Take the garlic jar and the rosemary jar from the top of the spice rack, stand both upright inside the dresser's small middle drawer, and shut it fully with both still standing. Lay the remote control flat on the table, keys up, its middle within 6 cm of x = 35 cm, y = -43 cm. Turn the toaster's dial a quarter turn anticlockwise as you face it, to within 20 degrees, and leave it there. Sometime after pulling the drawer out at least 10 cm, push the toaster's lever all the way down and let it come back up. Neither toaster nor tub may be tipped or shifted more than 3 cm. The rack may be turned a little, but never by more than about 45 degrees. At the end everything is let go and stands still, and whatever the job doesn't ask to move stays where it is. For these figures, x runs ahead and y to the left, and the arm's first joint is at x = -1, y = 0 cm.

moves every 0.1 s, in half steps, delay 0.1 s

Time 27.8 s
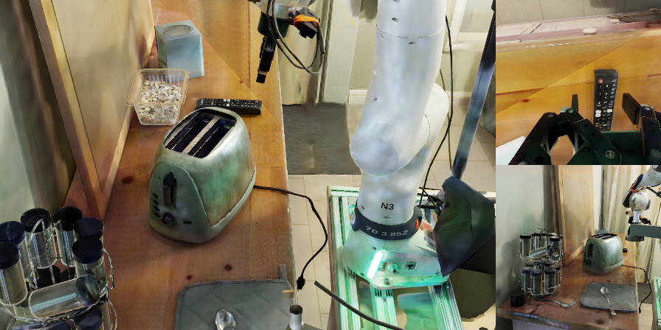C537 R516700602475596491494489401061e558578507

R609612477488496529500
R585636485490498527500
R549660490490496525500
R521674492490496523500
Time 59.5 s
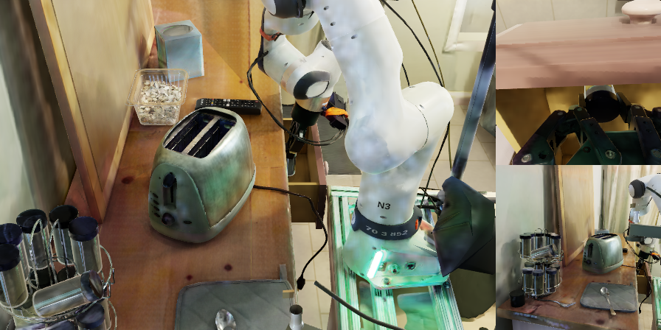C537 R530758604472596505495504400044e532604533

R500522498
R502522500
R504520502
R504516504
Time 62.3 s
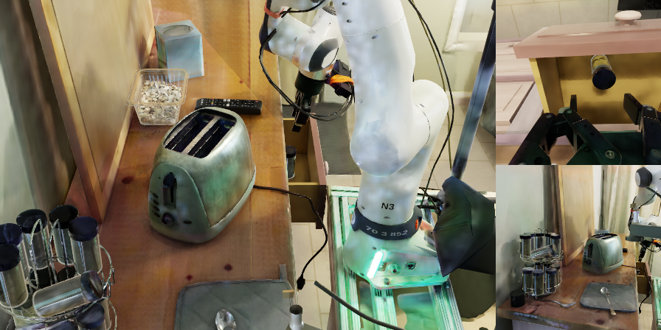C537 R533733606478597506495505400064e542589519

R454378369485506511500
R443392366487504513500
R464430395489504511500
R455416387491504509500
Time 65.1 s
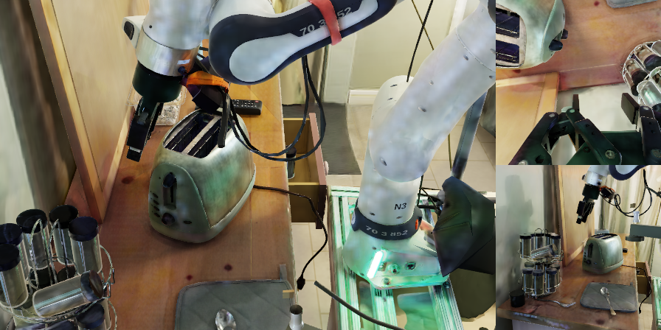C537 R452650451467594503486499401059e591578469

R442498348502508494500
R443500362502508494500
R449502386502510494500
R452504403504510494500
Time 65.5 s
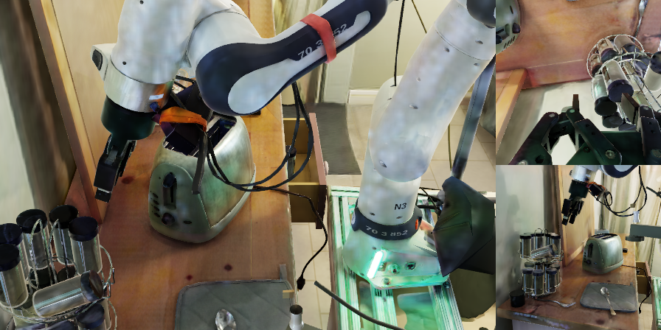C537 R446649425465594503486498401059e579575468

R464504449504510494500
R475504484503508492500
R485504513505508492500
R492502525508508493500
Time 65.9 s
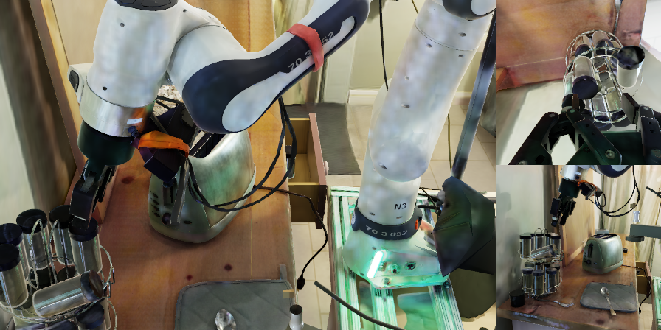C537 R442650415466594501485496401059e570575469

R496502524508508493500
R500504524508508495500
R500504520506506496500
R501504512504504496500
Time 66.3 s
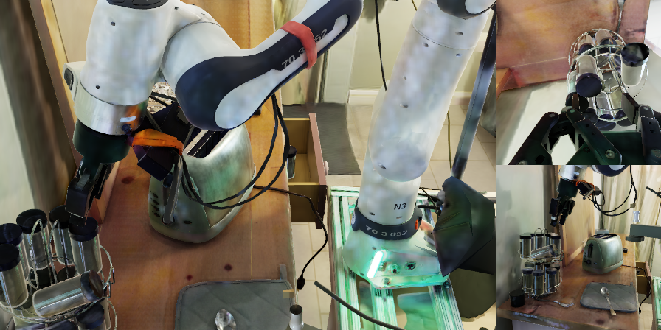C537 R441650417467594504483498401059e569575469

R500502506
hold
hold
hold
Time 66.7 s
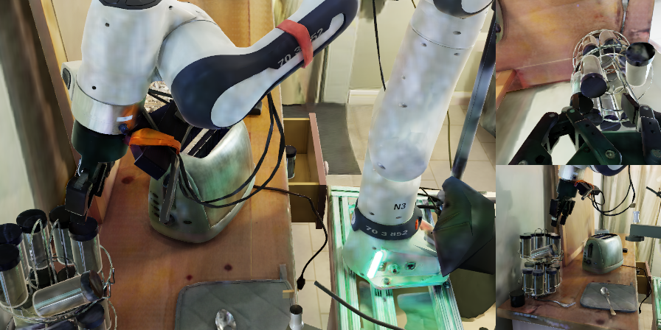C537 R441650418469595505482500402059e568575469

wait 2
R498526504
R495552508
R489568509
R483576507
R480572504
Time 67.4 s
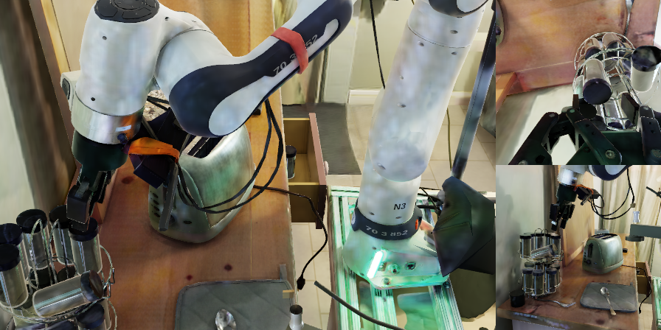C537 R441655419471595507481501402059e565575470

R480566502
R484544499498498506500
R490526499498498506500
R494512496498498506500
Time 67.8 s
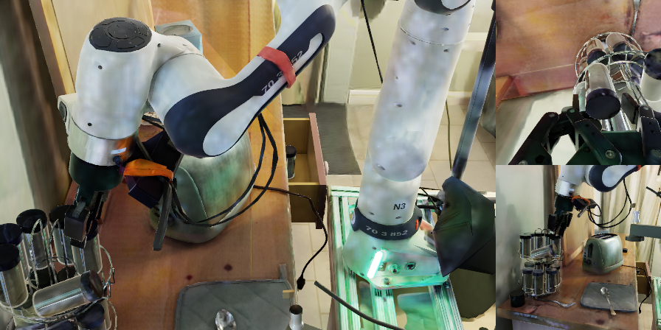C537 R438664420471595507482501402059e561575471

R498506498498498506500
R498504498498500506500
R498504498498500506500
R500506502
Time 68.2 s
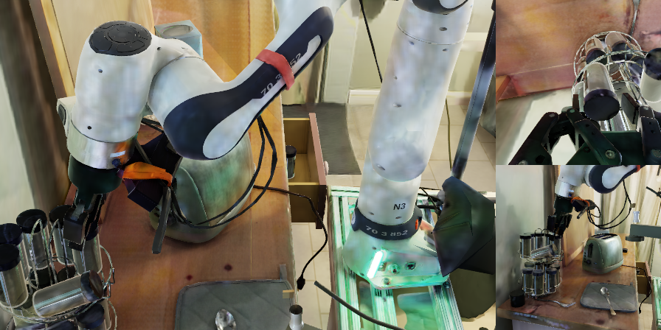C537 R438664420470595506482501402059e560575471

R502504504
R502502504
R502498506
R502494504
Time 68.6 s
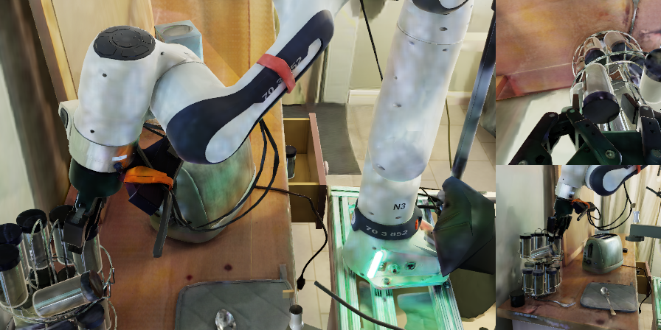C537 R437665419469595506482500402059e560575471

R502494504
R502496502
hold
hold
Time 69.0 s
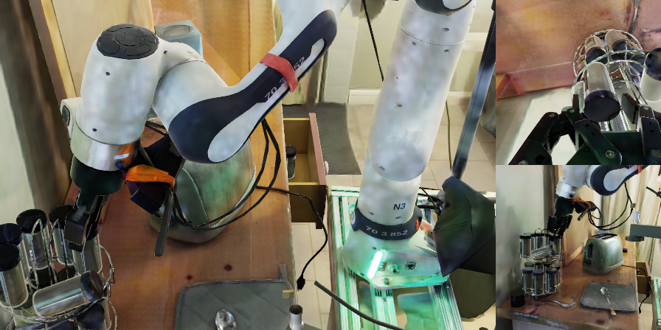C537 R438664420468594506482500402059e561575470

hold
hold
R500500500498500498460
R500500500498500498460
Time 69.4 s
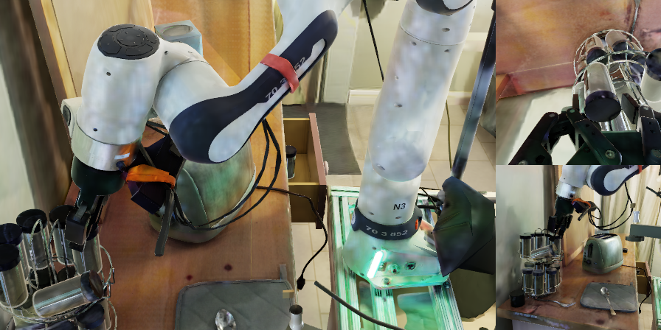C537 R438665420468594506482500402056e561575470

R500500498498500498460
R502500498498500498460
R502478498498500498460
R504458498498500498460
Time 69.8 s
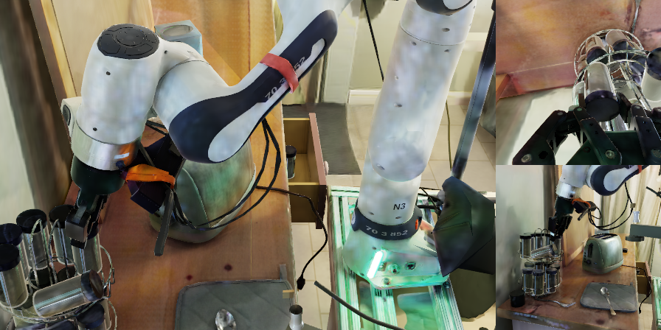C537 R438664420468595506481500402045e562575470

R504422498500498498460
R506394498
R508370497
R510360495
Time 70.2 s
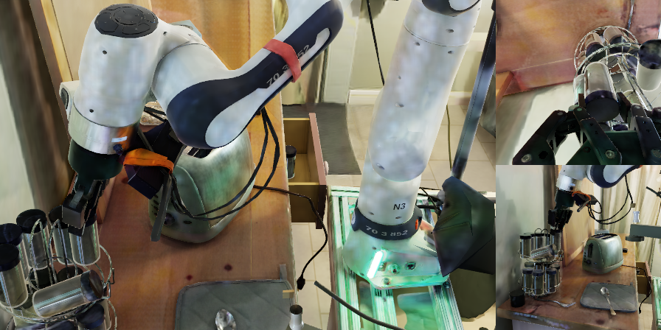C537 R438654420467594506480499402045e565575470

R512358499500494496490
R512360501500494496490
R511384543499494492490
R511408583499492488490
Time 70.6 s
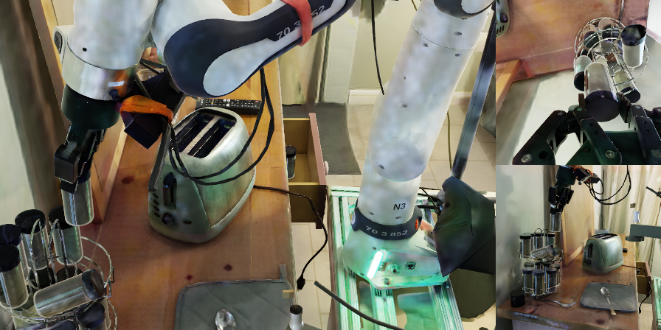C537 R439633422466594506480499402045e569574470

R510452630499492484490
R511486660497492484490
R518512673497490484490
R526528678497490484490
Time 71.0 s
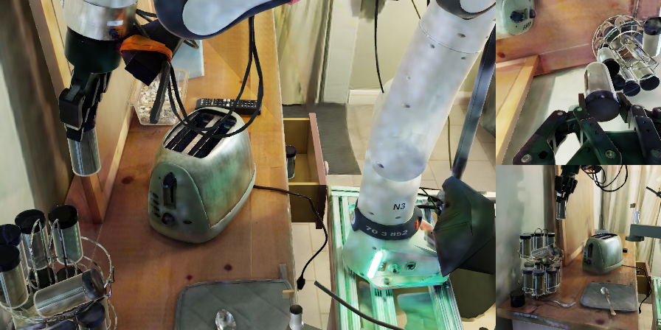C537 R439627440471596505481499402045e573574471

R538536676499490484490
R546536671499490486490
R553538666497490488490
R559540664497492488490
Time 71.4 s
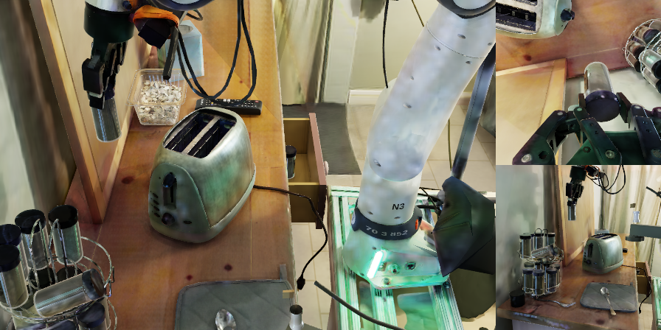C537 R442633472478598503483499402045e577574473

R567542661495492490490
R571546657495490490490
R576548652495490492490
R578552648496490494490
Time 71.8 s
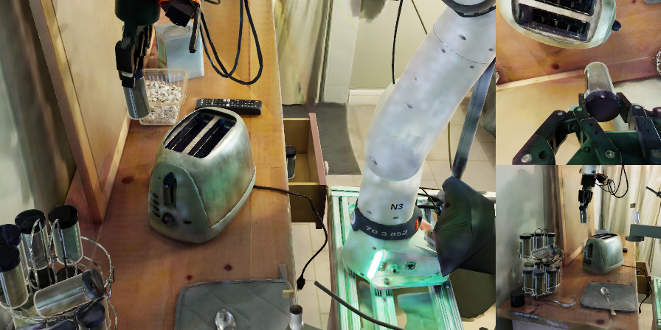C537 R450638496482598502483499401045e580574475

R584554644494492496490
R585556642496492498490
R589558639496492500490
R593562637496492502490
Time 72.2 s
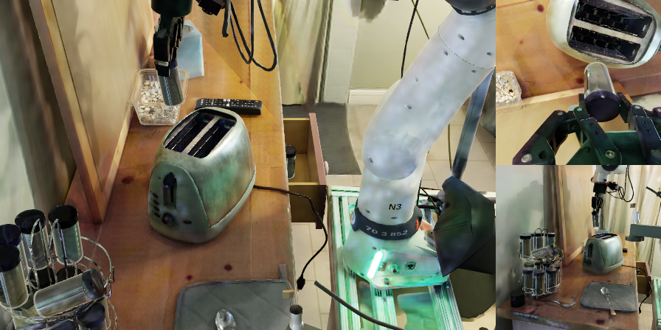C537 R463646519486599498484495401045e584575476

R599564633498492504490
R605566630498492504490
R612568624500492504490
R616568619500492504490
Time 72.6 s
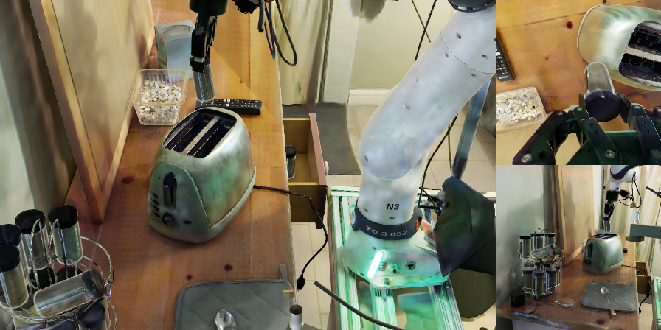C537 R480658543484599493485491402045e588575478

R619570615500492506490
R621570611500492506490
R623574609500492506490
R623576609500492506490
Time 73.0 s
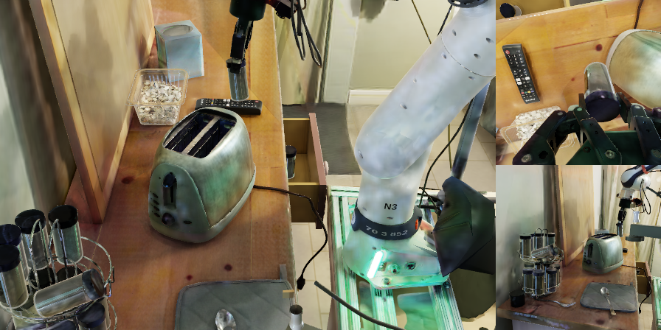C537 R497667558482598491485488402045e590576479

R621580609502492506490
R621586611502492504490
R619594613502492502490
R617600613502492502490
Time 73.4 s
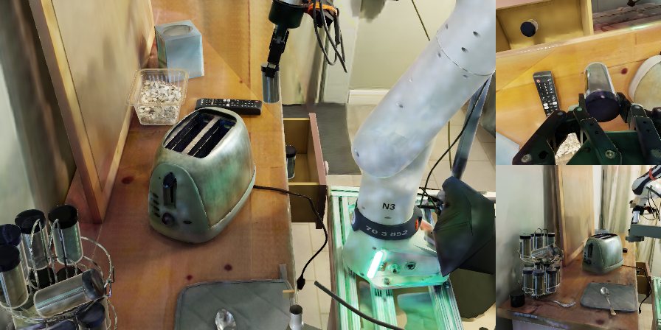C537 R519680575476597489487486402045e590576483

R611610610504492502490
R607618608506492502490
R578636578514490501490
R552652550522488498490
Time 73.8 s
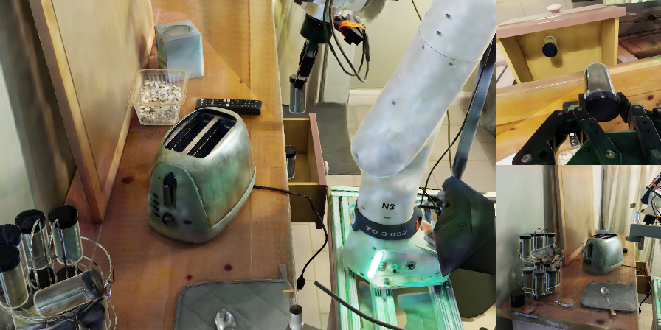C537 R536696588471595491488487402044e582575492

R507660508526486496490
R478662474528486494490
R469652468521488492490
R482610481515490491490
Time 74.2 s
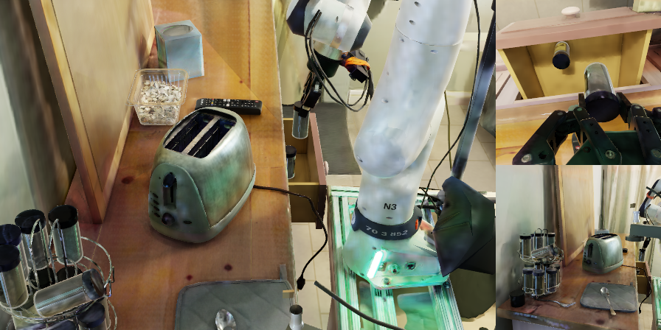C537 R534719585468595501491498400044e569576501

R490606495513490489490
R493610511511490489490
R491622517509490491490
R494636525507490489490
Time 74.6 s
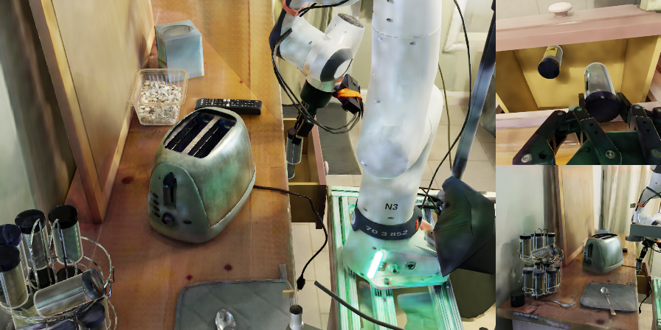C537 R532732581469595504491501400044e554580508

R494644529505492490490
R494634529503492492490
R492622529502492494490
R490584527502492498490
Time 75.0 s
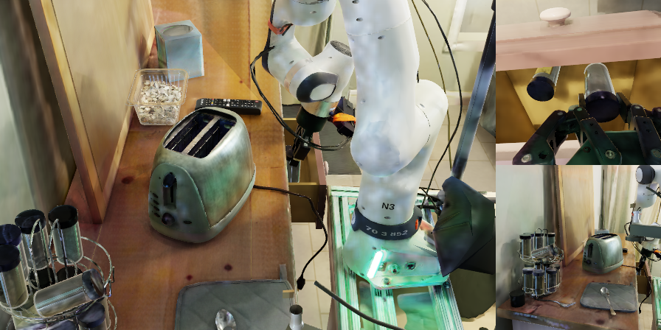C537 R531749581472596505492503400044e539589518

R488552525502492500490
R488526523502492502490
R486510521502494504490
R485506517502494504490
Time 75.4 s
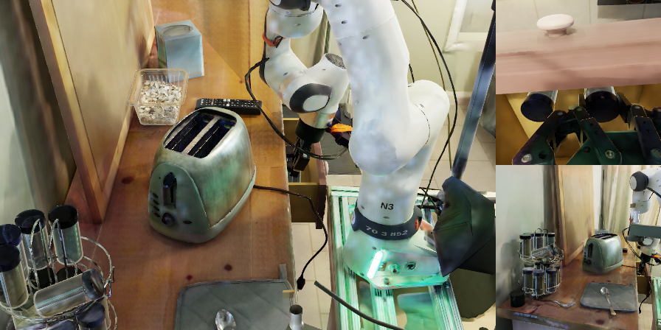C537 R532757582474596505493503400044e533596524

R485506513502494504490
R489506511502494502490
R494508506
R498506502
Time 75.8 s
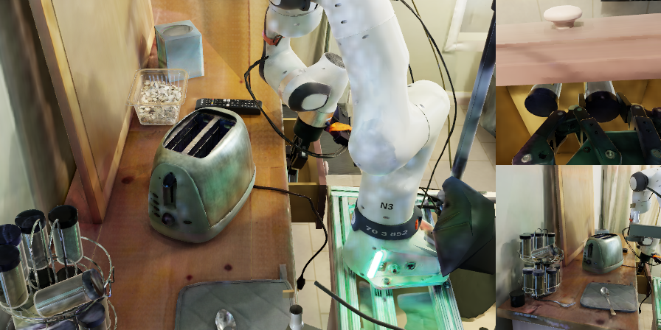C537 R530757584472596505495504400044e533596525

R500504500
hold
hold
hold
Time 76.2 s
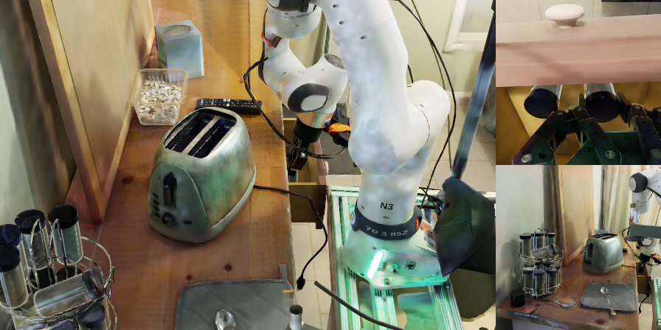C537 R530758584473596505496504400044e532597525

hold
R500506500
R500512500
R500518498
R500524500
R502520500
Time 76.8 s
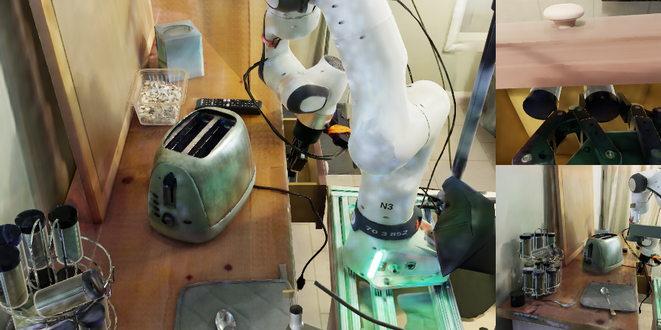C537 R530759584472596505495504400044e531598526

R502514502
R502508502
R500506502
R502506502500500500519
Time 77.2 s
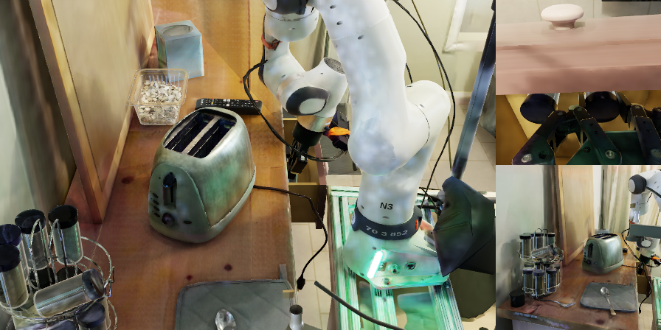C537 R530760584472596505496504400044e531599527

R502506502500500500519
R502506500500500500519
R502504500500500500513
hold
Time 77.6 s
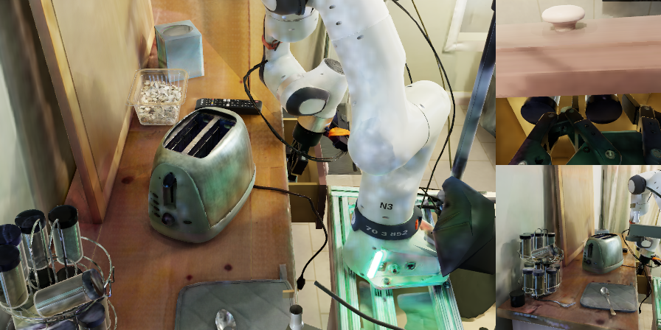C537 R530761584472596505495504400062e531600527

hold
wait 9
R504466500
R508436499
R530388500
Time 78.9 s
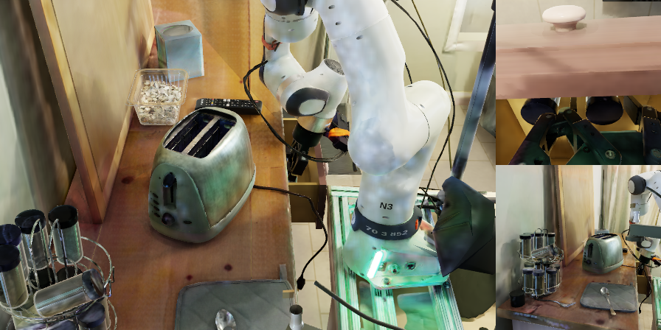C537 R530760584472596506496505400064e532599526

R552350496
R592348499494504500494
R620360497492504505494
R640424499485504509477
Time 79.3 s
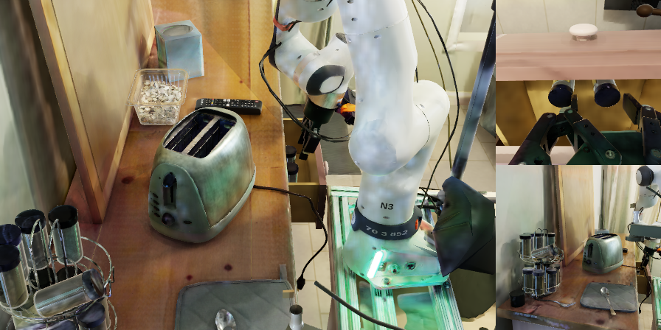C537 R542741589474596505498504400057e544588520

R649484502479504512481
R629554510473502510470
R606606522468496507480
R562644525466492503485
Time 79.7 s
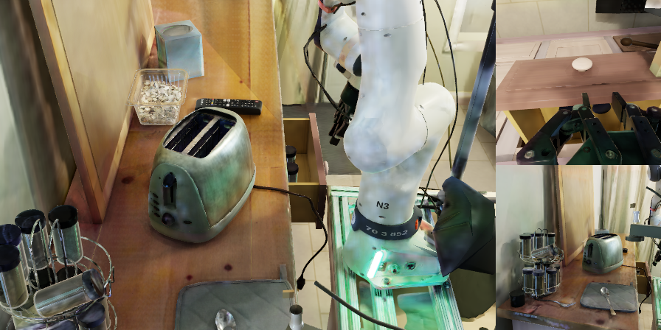C537 R560738589464593499495497400030e554586522

R526670524466490501495
R495664516470490498500
R483646513476492498500
R487600511484494497500
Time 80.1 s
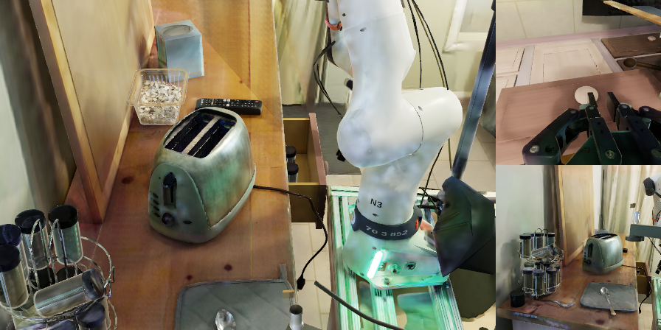C537 R564758591461591483499481402021e550602540

R495558512490496499500
R503528512
R505512510
R504508506
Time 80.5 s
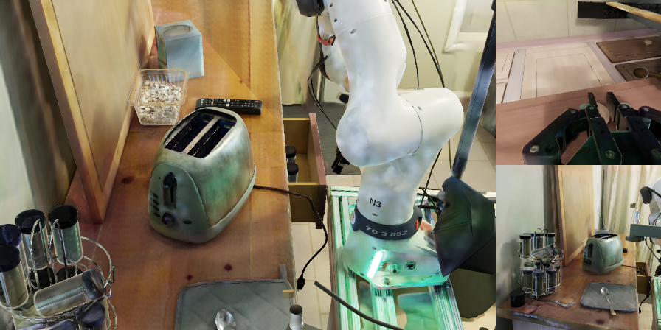C537 R563765592462590479502478402021e548610546

R504508502
R504510498
R502510498
R502508498
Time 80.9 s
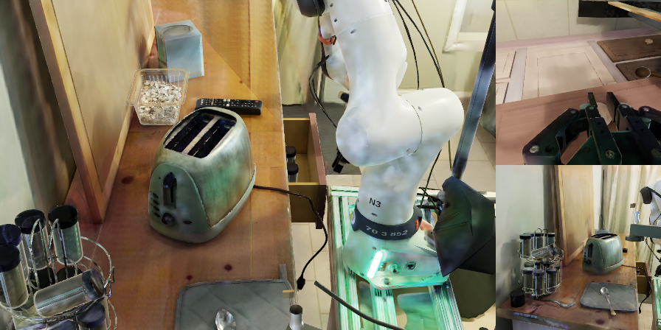C537 R563765593461590479501478402021e548610547

R500504498
hold
hold
hold
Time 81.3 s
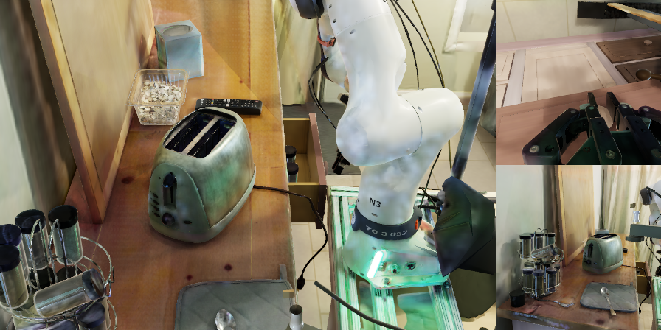C537 R563766593462590479501477403021e548611547

hold
R500496498
hold
hold
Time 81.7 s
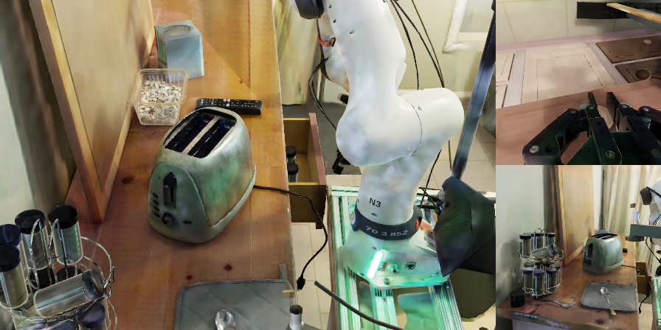C537 R563766593462590478501477403021e548611547

hold
hold
R480496500
R462496499
R434496499502502502500
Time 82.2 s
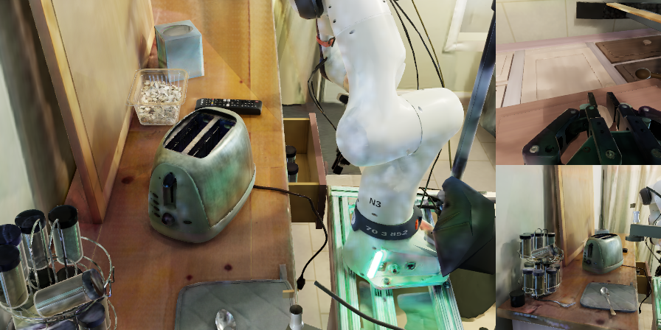C537 R562766593462590478501477403021e547611547

R414494499502502506500
R398494500503504508500
R380494501503506512500
R372494500503506514500
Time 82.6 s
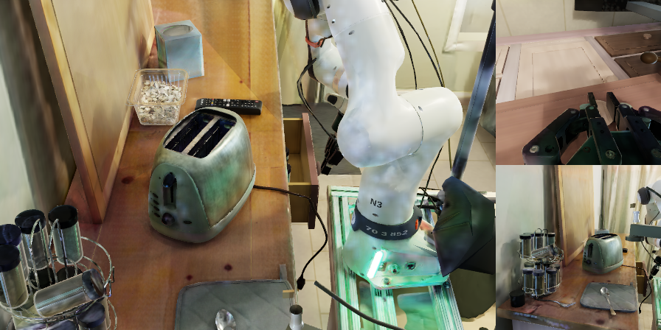C537 R553766592461589477502475403021e544611546

R368492500503506516500
R372492500505506516500
R378492502505506514500
R398492500505506512500
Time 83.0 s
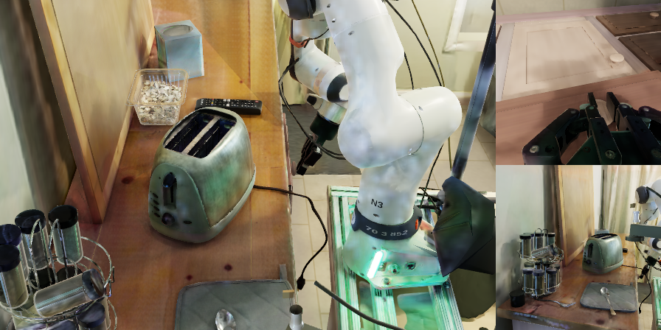C537 R535766592455586477502476403021e541611545

R416492501503506510500
R432492501503506510500
R444492502503506508500
R460492503504506506500
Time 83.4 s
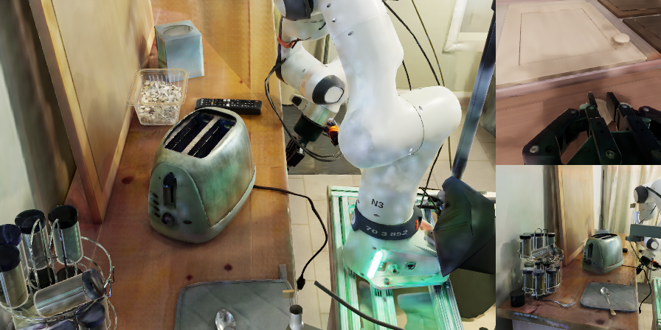C537 R524766592451584478502476403021e539611544

R472492504504506504500
R472492502504504504500
R472492502504504504500
R472492502504504506500
R472492502504504506500
R472492502504504504500
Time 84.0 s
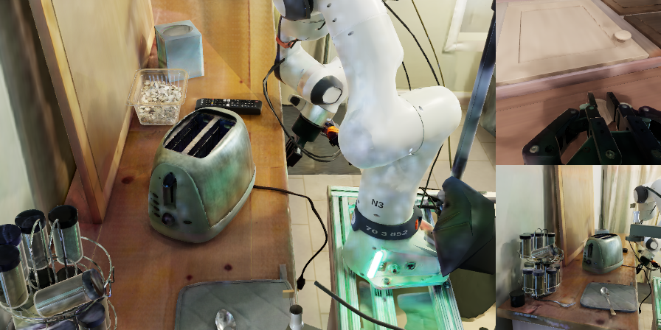C537 R523767593451584479501476403021e539611544

R474492500
R474492500
R474492500
R474492500
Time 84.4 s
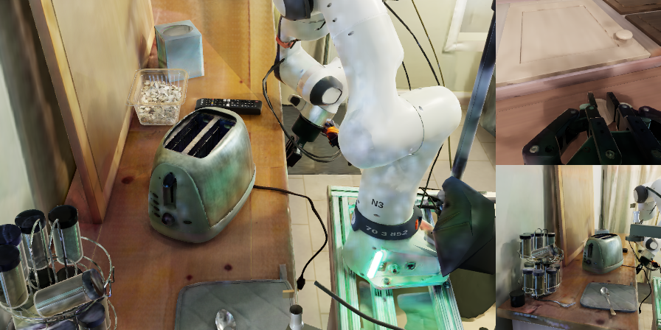C537 R523767593451585479500476403021e539611543

R474492500
R474492500
R462492499502500506500
R452492500503500508500
R442492501503500508500
R434492499503502510500
R450490500503500508500
R466490501503500508500
R466488501503500508500
R466488501503500508500
